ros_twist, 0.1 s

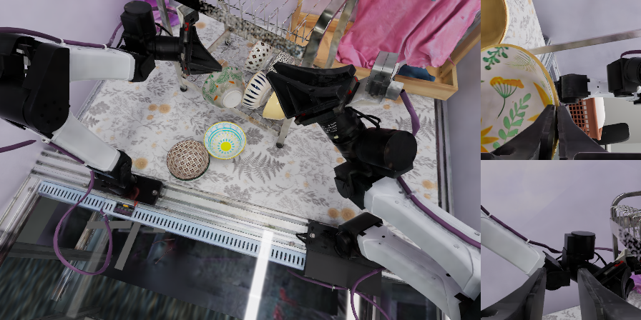R 169 -47 386, 30 76 58, 95 -28 -13, 24. L 301 114 225, 25 -97 -9, -23 -14 96, 3. Camera -135 -64 705, 39 11 -91, 26 -96 0

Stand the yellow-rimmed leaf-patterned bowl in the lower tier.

right_twist: {linear: {x: 0.000, y: 0.000, z: 0.000}, angular: {x: 0.00, y: 0.00, z: 0.00}}
right_gripper: {position: 0.024}
left_twist: {linear: {x: 0.080, y: 0.008, z: -0.011}, angular: {x: 0.08, y: -0.19, z: 0.31}}
left_gripper: {position: 0.000}
